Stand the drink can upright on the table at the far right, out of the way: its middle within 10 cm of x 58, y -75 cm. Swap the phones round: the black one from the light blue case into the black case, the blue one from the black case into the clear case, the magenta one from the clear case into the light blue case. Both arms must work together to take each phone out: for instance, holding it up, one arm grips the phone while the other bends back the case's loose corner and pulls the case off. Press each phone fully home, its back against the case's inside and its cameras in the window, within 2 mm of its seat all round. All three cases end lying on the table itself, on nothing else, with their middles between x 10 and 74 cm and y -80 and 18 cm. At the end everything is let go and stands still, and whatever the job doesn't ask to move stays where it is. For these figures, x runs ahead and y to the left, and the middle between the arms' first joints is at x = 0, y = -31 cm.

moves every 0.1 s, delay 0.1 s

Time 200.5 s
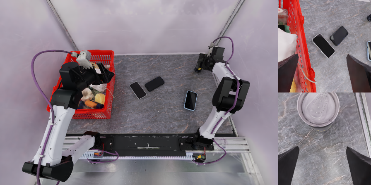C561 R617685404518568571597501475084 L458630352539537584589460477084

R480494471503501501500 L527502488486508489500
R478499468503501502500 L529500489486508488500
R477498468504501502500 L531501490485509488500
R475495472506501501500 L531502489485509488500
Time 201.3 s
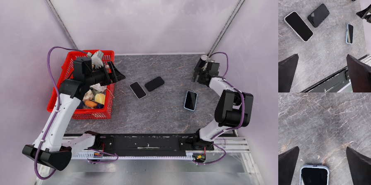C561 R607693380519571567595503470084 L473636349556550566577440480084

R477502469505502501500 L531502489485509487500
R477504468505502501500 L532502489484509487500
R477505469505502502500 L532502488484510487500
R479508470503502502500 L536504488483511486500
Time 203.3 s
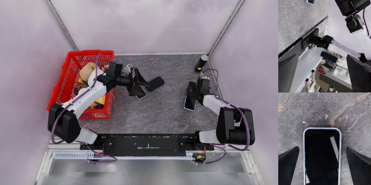C561 R596703360520573565594505465084 L509653341589544512543410510084

L506501492495504495500
L504498493497504496500
L503498494497503497500
L502498494497503497500
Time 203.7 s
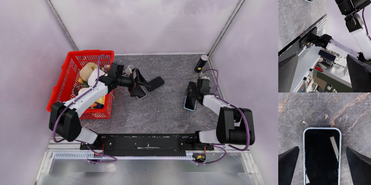C561 R596703360520573565594505465084 L510654341590543510541410512084

L502498494497503497500
L502499495498503498500
L501500496498503499500
L501501497
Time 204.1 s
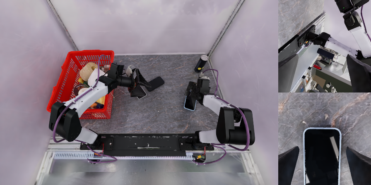C561 R596703360520573565594505465084 L510654340591541508540409513084

hold
hold
hold
hold
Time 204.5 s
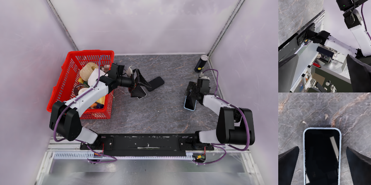C561 R596703360520573565594505465084 L511654339591540506539409514084

hold
R499501501
R498503501
R498506501498499500500
R499510499497500500500
R500512498496500500500
R500508499497500500500
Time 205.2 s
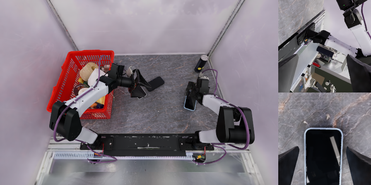C561 R595705360520574565594504466084 L510654339591541506540409514084

R500504500 L500499501
R500502501 L500498502
R500502501 L500498502
R501502501 L500498502
L500498502
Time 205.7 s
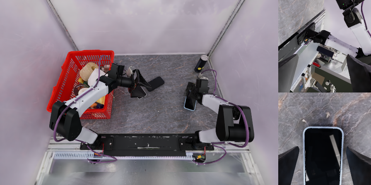C561 R595706360520575563594504466084 L510654339591541506540409514084

L500499502
R501498502 L500500501
R501498502
hold
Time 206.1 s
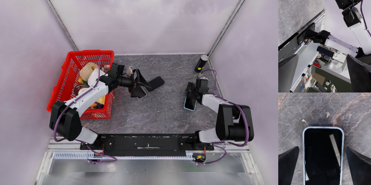C561 R595706360520575563594504466084 L511654339591541506540409514084

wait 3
R500504498499500500500
R499507498497500500500
R500509498496500500500
R500511498496500500500
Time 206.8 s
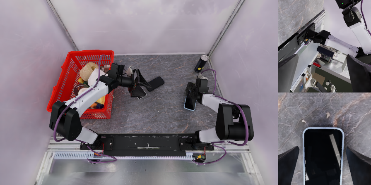C561 R595707360520576562594503466084 L511654339591541506540409514084

R500507499
R500507500497500500500
R500507501
R500505502
